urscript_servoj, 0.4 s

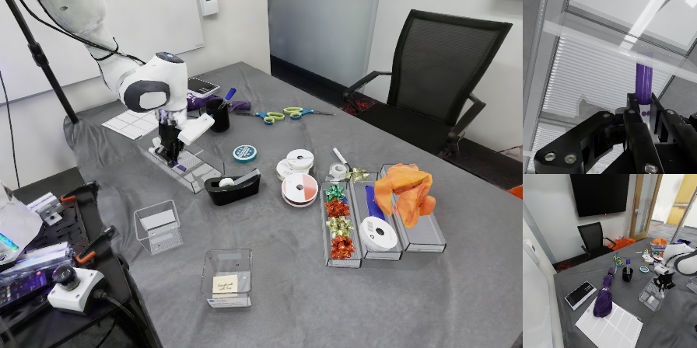R joints -18 28 22 -137 -4 153 -117, 433 70 28, -20 14 -97, -85 -51 10, 15. Camera 267 -737 620, 40 64 -66, 82 -57 -7
servoj([-0.3225, 0.4936, 0.3760, -2.3977, -0.0734, 2.6712, -2.0359])
rq_move(212)

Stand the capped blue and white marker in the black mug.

servoj([-0.3586, 0.3343, 0.4712, -2.4449, 0.0061, 2.5663, -2.0312])
rq_move(254)
